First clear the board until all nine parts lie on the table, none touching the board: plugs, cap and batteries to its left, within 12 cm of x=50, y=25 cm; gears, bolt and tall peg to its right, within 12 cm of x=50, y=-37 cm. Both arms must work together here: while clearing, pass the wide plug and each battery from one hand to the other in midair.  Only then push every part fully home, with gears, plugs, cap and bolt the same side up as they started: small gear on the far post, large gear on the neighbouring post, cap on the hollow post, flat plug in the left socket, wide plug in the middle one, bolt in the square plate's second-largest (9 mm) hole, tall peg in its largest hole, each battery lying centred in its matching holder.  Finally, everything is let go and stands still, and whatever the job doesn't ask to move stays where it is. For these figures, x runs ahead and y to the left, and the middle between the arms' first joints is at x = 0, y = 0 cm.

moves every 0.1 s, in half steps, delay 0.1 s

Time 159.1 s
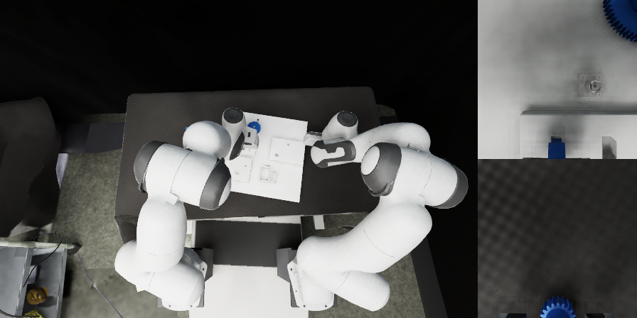C571 R595790362500600500598500480033e596649293 L497787365501600500598499481009e469649295

hold
L500500502
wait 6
L500502500
L500506500
L500508500
L500510500
L502514502
L502518504
L502520504
L502520504
L502522502
L502522502
L502522502
L502522502
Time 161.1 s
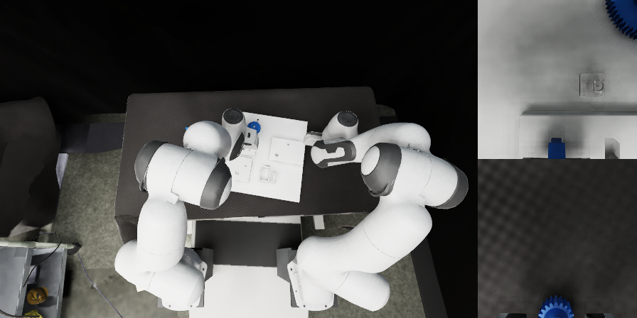C571 R595790362500600500598500480033e596649292 L497788365501600500598499481009e469650296

L502520504
L502518504
L502516504
L502516504
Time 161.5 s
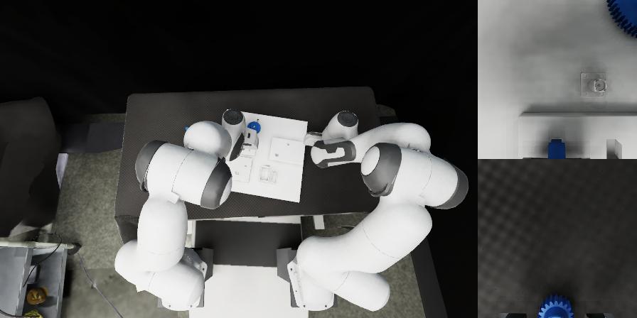C571 R595790362500600500598500480033e596649292 L497788365501600500598499481009e469650296

L502516504
L502516504
L502512504
L502508502
L500504502
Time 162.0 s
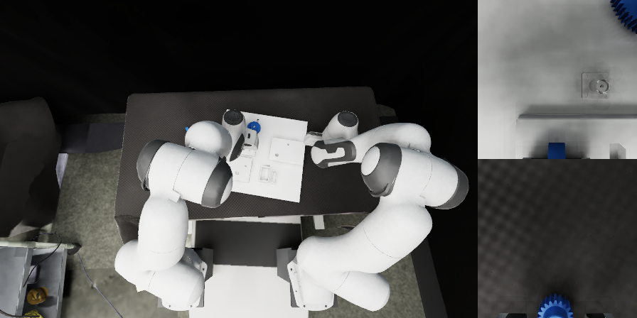C571 R595790362500600500598500480033e596649292 L497790365501600500598499481009e470651297

L500504502
R500502500498498500466 L500502502498500500515
R500502500498498500466 L500498502498500500515
R500502500498498500481 L500498502498500500514
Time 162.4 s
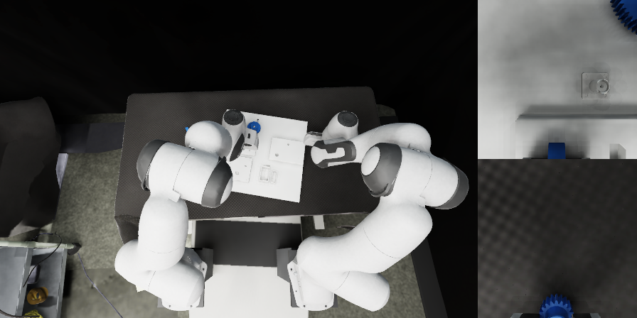C571 R595790362500600500598500480016e596649292 L497790365501600500598499481016e470651297

R500502500498498500486 L500496502
R502502500498500500486 L500470502
R502502500500500500486 L502448502
R502482500 L494432504500496500500
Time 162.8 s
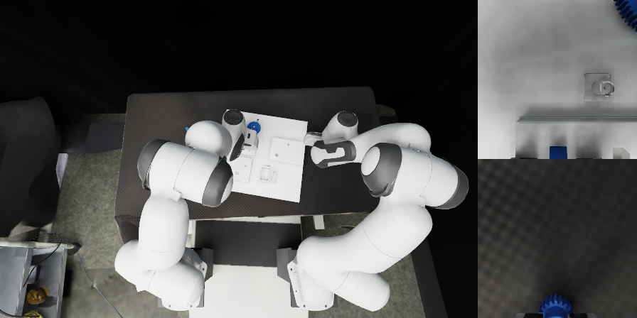C571 R595790362500600500598500481014e596649292 L497790366501600500598499481022e470651297

R500464502 L484420501498494500500
R490444507 L458426506498486502500
R477430511 L435436508498478502500
R463438514 L415452511496470502500
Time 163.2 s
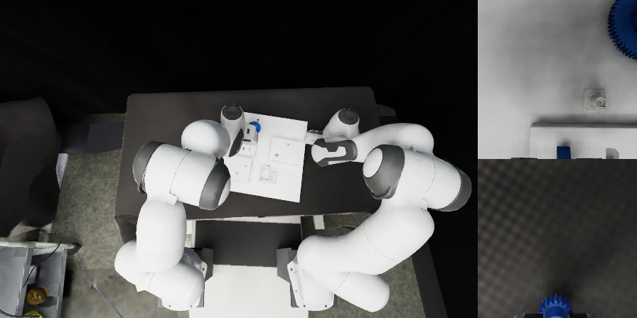C571 R595786363500600500598500481014e596647290 L495784369501600501599499483022e468649295

R451452515 L403464510496466502500
R445468517 L401472510496462500500
R433482522 L403474510496460500500
R420488531498506500490 L407472511496460500500
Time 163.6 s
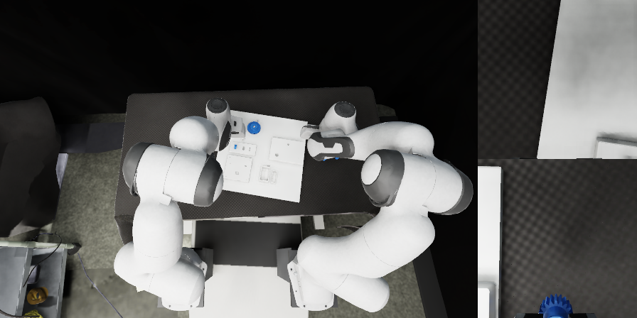C571 R589779366500600500599500483014e592644288 L481782374501600501600499497022e463647296

R409490541498508500490 L409472511496460500500
R430492538500508500490 L438472504496470500500
R427494542500508500490 L441472509496470500510
R427498546500508502490 L439472512496468500510
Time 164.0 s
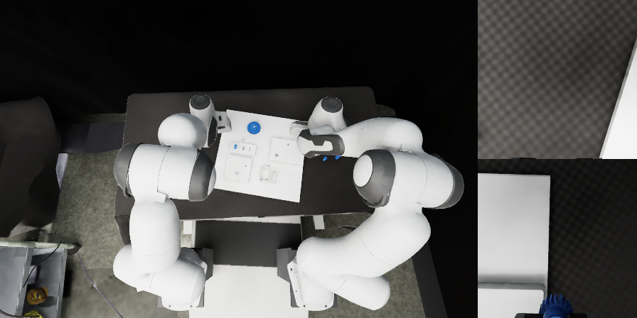C571 R577777369501600500599499483014e588643289 L467781377501600501599499513023e459647297

R417500551500510502490 L429472518496464500508
R427504546500508502490 L439474514496470500500
R421508547500508502490 L439478514496472500500
R419510549498508502490 L443480517496472500500
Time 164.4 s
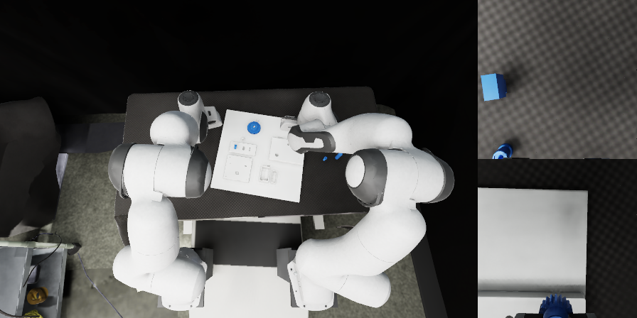C571 R568775374501600500599499483014e584644291 L457780380500600501597500526031e456647298

R411510555498510502490 L439482518496470500500
R425510548498510504490 L451486515496476500500
R421510549500510504490 L461488512496482498500
R417510551500508504490e462532540 L469490510496486498500
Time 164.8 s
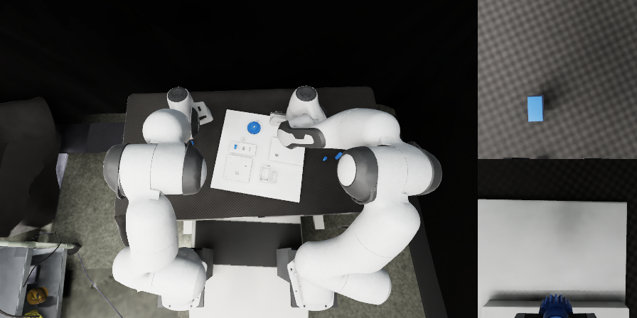C571 R557774379501600500598499482014e581646294 L448779383500600501594500535031e454648299

R409510557500508502490e458536542 L473488508496488498500
R423510548498508502490 L480488507496490500500
R423510550498508500490 L488488503496492500500
R423512552498510500490 L496488500496494500500
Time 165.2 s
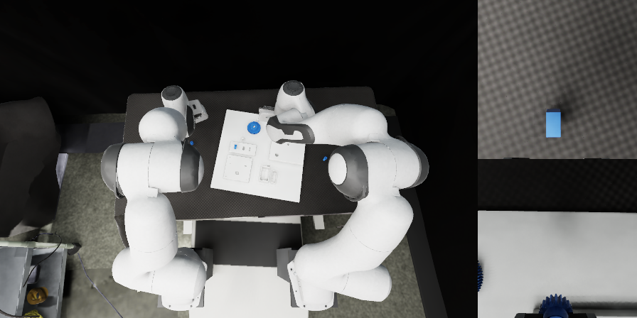C571 R545773384500600500598500482014e576649298 L444779385500600501592499539031e452648300

R415512557500510500490 L500488496496496500500
R431514550500510502490 L502488496496496500500
R431518548500508502490 L502488496496496500500
R437520544498508500490 L500486496
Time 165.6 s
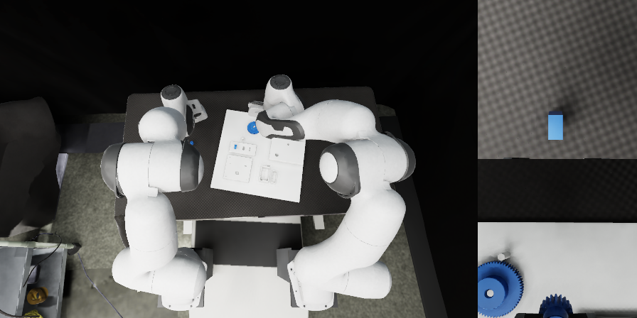C571 R535772389500600500598500481014e573652301 L444779385500600500592499539031e452649300

R441520545498508500490 L500488496
R448532539500508500490 L498490496
R458540534500508500490 L498490496
R468546528500508500490 L498492496
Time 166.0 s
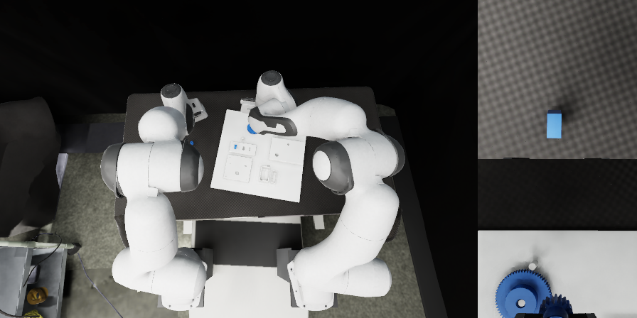C571 R528773393500600500598500481014e570655304 L444778385501600499591500541031e452648300

R477544525500508500490 L498494496
R483540523500506498490 L498498494
R487538519500506498490 L498500494
R487534517502506498490 L498502494
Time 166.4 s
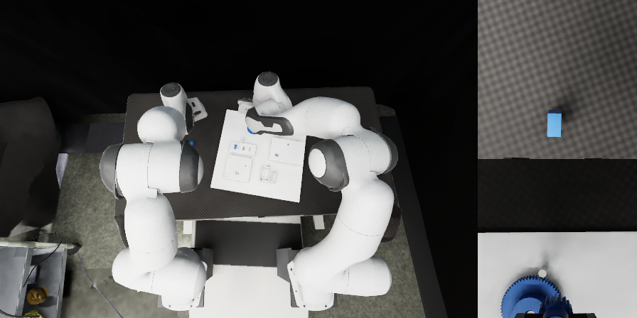C571 R526777394499600499598501480014e569659307 L444777385501600499591500541031e452648299

R489534517502506498490 L500502494
R489534517502506498490 L500500496
R489528517504506498490
R489524517504506498490
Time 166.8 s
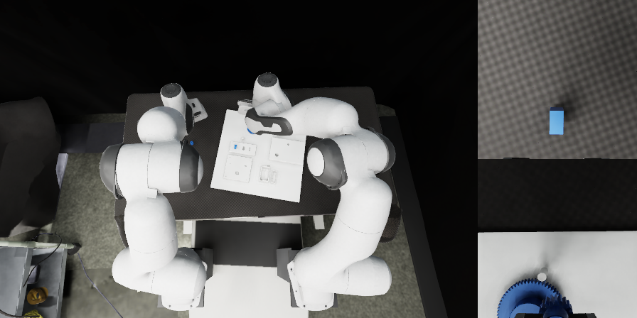C571 R525779394499600498598501480014e568660308 L444777384500600499591500541031e452648299

R489520517504506498490
R489518517504504498490
R489518517504504498490
R489518515504504498490
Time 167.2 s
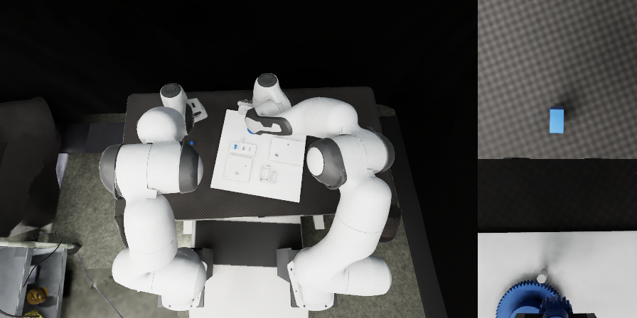C571 R525780394499600498598500479014e568661308 L444777384501600499591500541031e452648299

R489516513504504498490
R491512512
R498506508
R502502504
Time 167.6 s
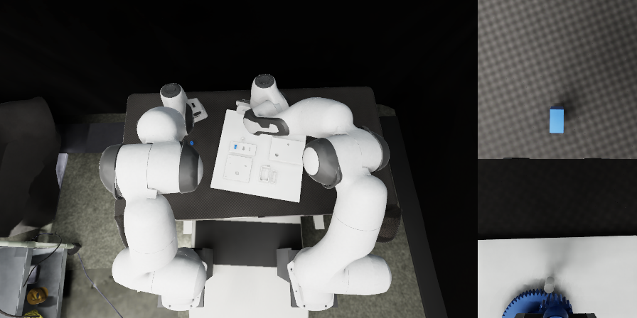C571 R524782396500600499598500478014e566663309 L444777384501600499591500541031e452648299

R504498502
R504496498
R502496498
R500496496
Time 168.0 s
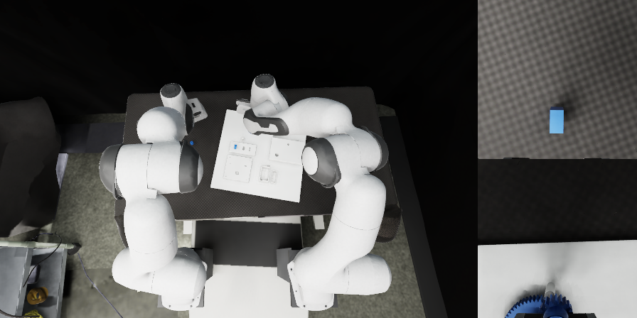C571 R524782396500600500597500477014e566663310 L444777384500600499591500541031e452648299

R500496496
R500496496
R500496496
R500498496
R500498496
R500496496
R500496496
R500498496
R500498496
R500498496
R500498496
R498500502 L500524504
R498502508 L498542508500502500500
R497504510 L497550510
R497506512 L495554512
R497508514 L495550516
R497510514 L493542520
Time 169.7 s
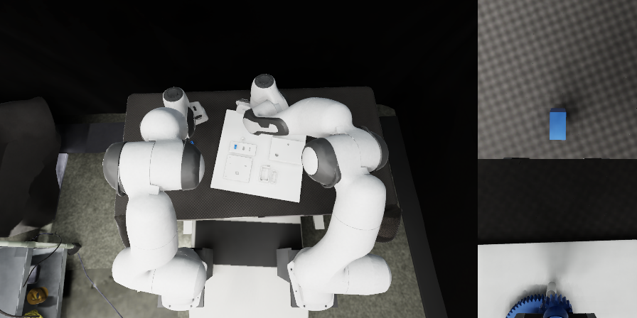C571 R524782396500600500597500477014e566663310 L444783384499600499592501540031e452650301

R495510514 L495534522
R495512516 L495530522
R495512516 L497524522
R495512516 L497522520
